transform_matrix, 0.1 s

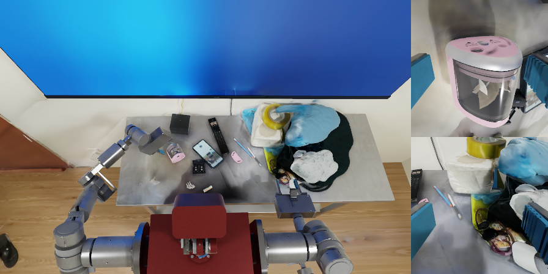R 280 -384 188, 92 1 -38, 0 -100 0, 74. L 510 163 71, 12 -41 -90, 44 -79 42, 74. Camera -36 -6 1311, 44 -2 -90, -2 -100 1
right matrix: 0.383 0.004 0.924 0.280 -0.002 -1.000 0.005 -0.384 0.924 -0.004 -0.383 0.188; gripper: 0.074
left matrix: 0.889 0.442 0.123 0.510 0.450 -0.791 -0.414 0.163 -0.085 0.424 -0.902 0.071; gripper: 0.074

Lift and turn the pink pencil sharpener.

left matrix: 0.889 0.440 0.124 0.511 0.449 -0.791 -0.415 0.159 -0.085 0.425 -0.901 0.064
